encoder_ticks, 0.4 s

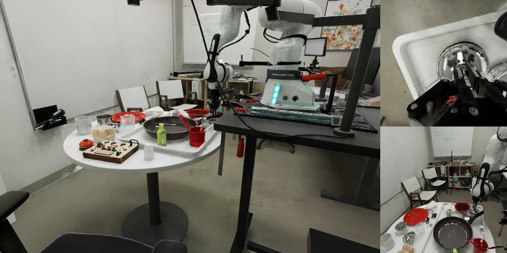R joints -41 51 0 -123 -2 174 -27, 385 -329 68, 0 0 -100, 21 98 0, 16. Camera -16 935 430, 39 -86 -33, -91 -42 0
1579,2626,2050,645,2030,4032,1741,16

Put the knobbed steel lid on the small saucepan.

1577,2641,2052,653,2030,4038,1739,0
